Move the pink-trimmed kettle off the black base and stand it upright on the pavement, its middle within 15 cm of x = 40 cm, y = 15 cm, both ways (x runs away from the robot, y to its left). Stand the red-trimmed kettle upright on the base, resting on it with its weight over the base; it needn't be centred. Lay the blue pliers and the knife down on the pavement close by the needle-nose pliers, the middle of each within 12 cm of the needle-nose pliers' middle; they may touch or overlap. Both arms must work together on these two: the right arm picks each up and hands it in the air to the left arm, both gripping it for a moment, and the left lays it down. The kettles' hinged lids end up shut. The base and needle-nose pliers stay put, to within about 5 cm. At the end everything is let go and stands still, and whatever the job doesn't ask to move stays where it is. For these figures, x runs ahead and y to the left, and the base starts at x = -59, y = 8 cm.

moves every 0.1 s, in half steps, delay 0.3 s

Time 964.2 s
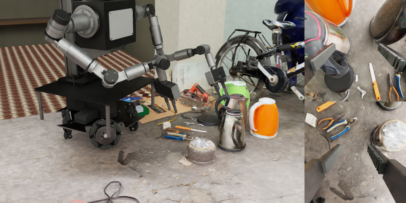C519 R531664687528594520560499420046e453604633 L613664747537590475445500417076e521616788 E500563

L495492549501458502500e490496465
L496496530501474502500e495498482
L498498508501492502500e499500494
hold
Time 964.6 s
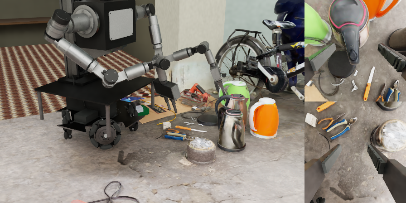C519 R531664687528594520560499420046e453604633 L615661762542591495488500401076e518616778 E500563

hold
hold
hold
L493510499
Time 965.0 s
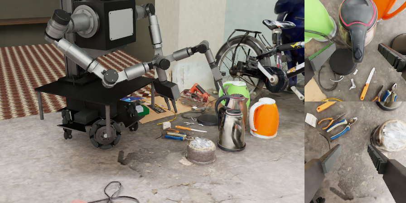C519 R531664687528594520560499420046e453604633 L615660764542591498495500400076e517615776 E500563

L485518497
L490522499
L497526499
L504524498
L509524500
L512524500
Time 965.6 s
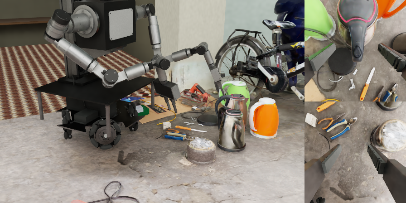C519 R531664687528594520560499420046e453604633 L613663764542591498496500400076e516616776 E500563

L511524499
L511524499
L511524499
L512524500
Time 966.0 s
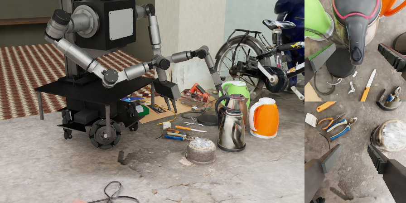C519 R531664687528594520560499420046e453604633 L615669763542591498495500400076e516616777 E500563

L512524500
L511524499
L511524499
L512522500
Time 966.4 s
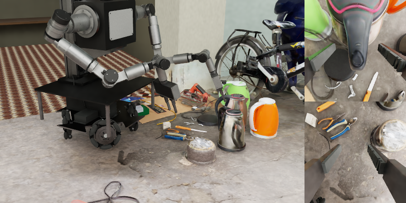C519 R531664687528594520560499420046e453604633 L617674763541591499495501400076e516616778 E500563

L512522500
L509524500
L509524500
L509518500
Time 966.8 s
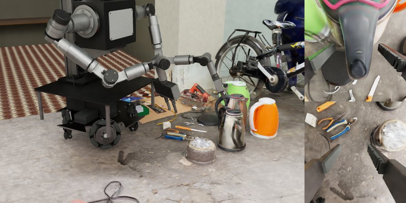C519 R531664687528594520560499420046e453604633 L619679763541591499495501400076e518616778 E500563

L507514501
L504508500
hold
L500500500499500498460
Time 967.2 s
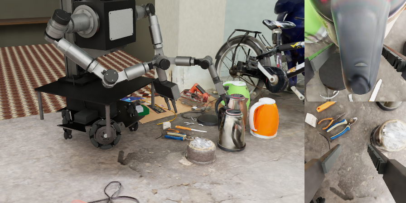C519 R531664687528594520560499420046e453604633 L621683763541591499495501400076e519615779 E500563

L499502498499500498460
L500502500500500500460
L502500499500500500460
L502500499499500498460
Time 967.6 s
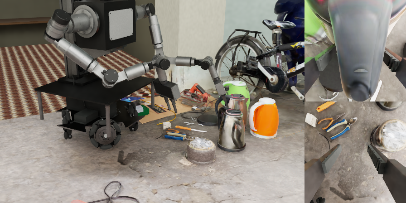C519 R531664687528594520560499420046e453604633 L621684763542591498495500400059e520615779 E500563

L500502504500500500468
L500500500500500500468
L500500500500500500468
L500490500
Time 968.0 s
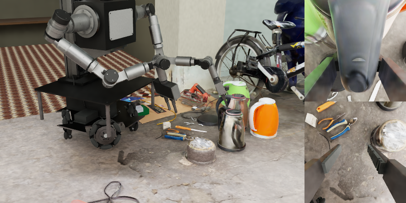C519 R531664687528594520561499420046e453604633 L621684763542591498496500400033e520615779 E500563

L500478500
L495476498
L492476498
L490478499
L489480497
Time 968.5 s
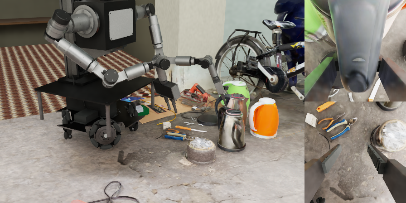C519 R531664687528594520561499420046e453604633 L620682764540592498496500400033e519615779 E500563

L487480498
L486480496
L495488498
hold
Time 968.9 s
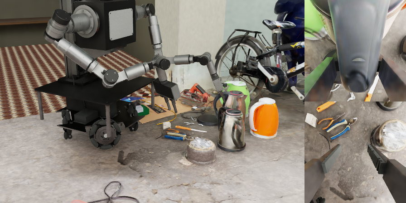C519 R531664687528594520561499420046e453604633 L617677764540592499496500400033e517616778 E500563

hold
hold
hold
hold
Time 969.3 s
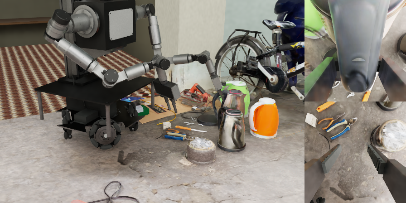C519 R531664687528594520561499420046e453604633 L616676763540592498496500400033e514617779 E500563

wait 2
L487500509500496500490e488508507
L456500533502484499490e463520527
L419500556504472500490e438532552
L388498566503466501490e420532567
L377494563501466502490e415526570
L389494547499472503490e426516561
L427496529498484501490e451508540
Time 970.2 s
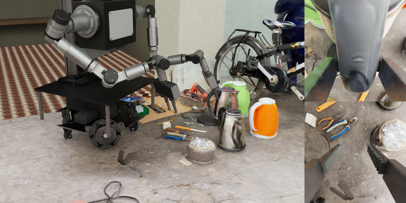C519 R531664687528594520560499420046e453604633 L604674771541591506511501401033e507620785 E500563

L471502514e479504516
L494502506
hold
hold
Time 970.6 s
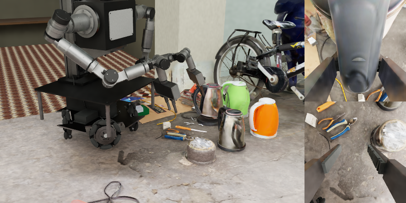C519 R531664687528594520561499420046e453604633 L585672779539591512528500404033e494624796 E500563

hold
L490504503
L480508504503498501490
L481516503
L488522502
L494524501
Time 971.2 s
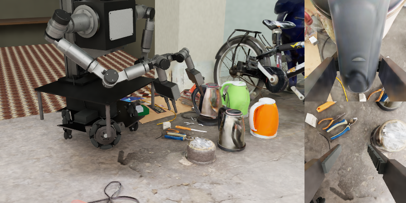C519 R531664688528594520561499420046e453604633 L583673781539591513529501404033e492624797 E500563

L498524501
L500520500
L500516500
L500510500
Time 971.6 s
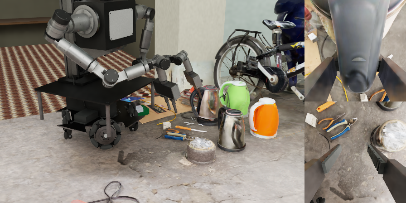C519 R531664688528594520561499420046e453604633 L581677780539591513529502404033e489624797 E500563

L500504500
L500502500500500500534
L497502499500500500534
L498502501500500500528
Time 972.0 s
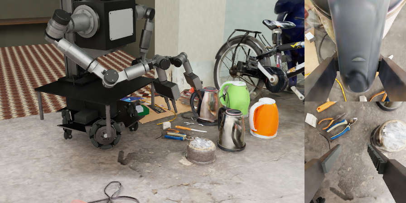C519 R531664688528594520561499420046e453604633 L581679780539591513529501404033e488624797 E500563

L498502501498500501514
hold
hold
hold
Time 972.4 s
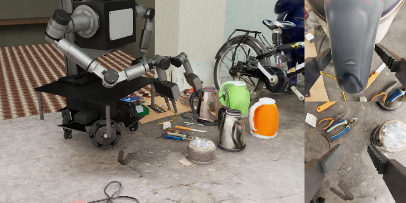C519 R531664688528594520561499420046e453604633 L582679780539591513529501404066e488624798 E500563

hold
L496492497
L492482498
L489478497
L491478496
L489478497
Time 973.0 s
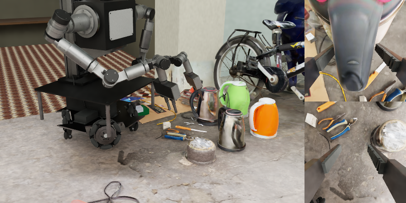C519 R531664688528594520561499420046e453604633 L581677781540591513530500405066e488624797 E500563

L489478497
L489480497
L489478497
L489478497
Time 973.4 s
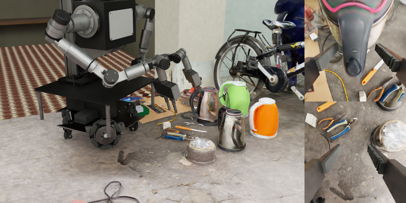C519 R531664688528594520561499420046e453604633 L579672780540591513530500404066e488624796 E500563

L489478497
L489478497
L491480496
L491480496500500500505
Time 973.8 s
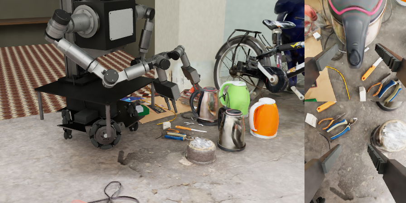C519 R531664688528594520561499420046e453604633 L577667779540591513530501404066e487624795 E500563

L489478497500500500505
L489478497500500500505
L489478497
L489478497
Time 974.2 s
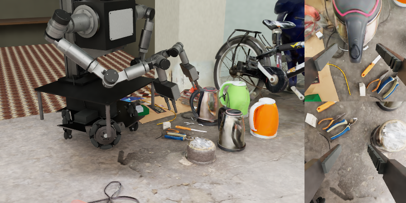C519 R531664688528594520561499420046e453604633 L574663778540591513530501404070e488624793 E500563

L491478496
L495488498
hold
hold
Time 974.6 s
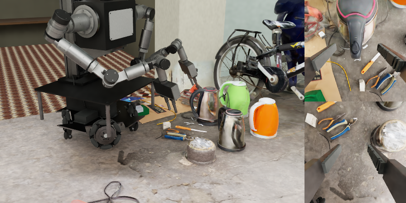C519 R531664688528594520561499420046e453604633 L572657778540591513530501404073e488624792 E500563

hold
hold
hold
hold
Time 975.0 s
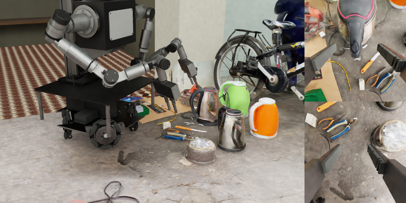C519 R531664688528594520561499420046e453604633 L572656778540591513530501404073e488624791 E500563

hold
hold
hold
hold
